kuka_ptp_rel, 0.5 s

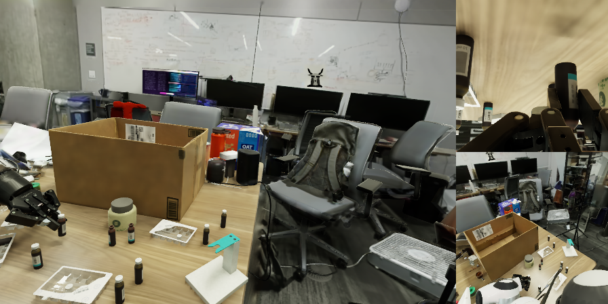R joints 91 66 -49 -109 6 125 121, 460 222 63, 15 -76 -63, 98 21 -1, 17. Camera 27 -302 449, 95 17 -27, 20 -97 9

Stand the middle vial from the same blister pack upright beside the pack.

PTP_REL {A1 -0.83, A2 1.48, A3 0.92, A4 1.07, A5 0.81, A6 0.82, A7 0.39}
GRIP(0.3)
